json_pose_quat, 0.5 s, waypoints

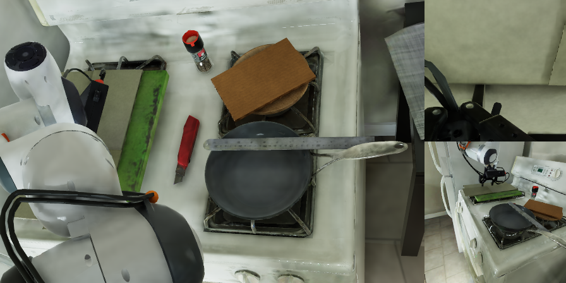R 674 333 64, 8 34 -94, -98 21 -1, 81. Camera 109 -230 901, 50 22 -84, -5 -96 -28
{"arm": {"position": [0.674, 0.333, 0.064], "rotation": [0.142, -0.620, 0.764, 0.107], "gripper": 0.081}}

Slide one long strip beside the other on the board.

{"arm": {"position": [0.661, 0.312, 0.062], "rotation": [0.136, -0.623, 0.763, 0.105], "gripper": 0.080}}
